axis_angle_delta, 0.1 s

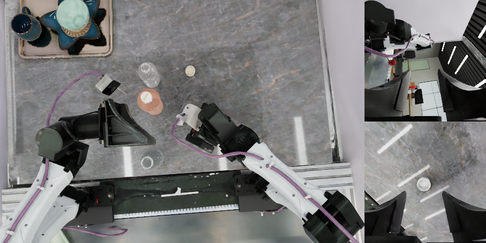R 194 -123 55, 23 38 -89, 85 -52 0, 74. L 180 37 349, 0 -99 16, 2 16 99, 54. Camera 171 -45 931, 6 0 -100, -8 -100 -1

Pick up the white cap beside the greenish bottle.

right position: 0.2 0.7 0.0; rotation: 0.95 -0.31 -0.01 2.1; gripper: 5.6
left position: 0.0 0.0 0.0; rotation: -0.28 -0.90 0.33 0.1; gripper: 5.4
